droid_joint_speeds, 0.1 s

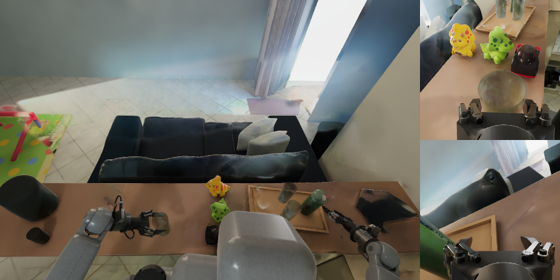R joints 70 -35 -98 91 75 -38 -28, 438 -587 56, 82 21 -52, -2 -91 -41, 89. L joints 148 -31 -114 -127 -47 15 66, 251 274 149, 28 -71 -64, -93 -37 1, 69. Camera -48 57 1104, 66 3 -75, 8 -100 3

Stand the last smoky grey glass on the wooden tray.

[0.00, 0.00, 0.00, 0.00, 0.00, 0.00, 0.00, 0.01, -0.04, 0.00, -0.17, -0.01, -0.08, 0.15, 0.12, 0.69]
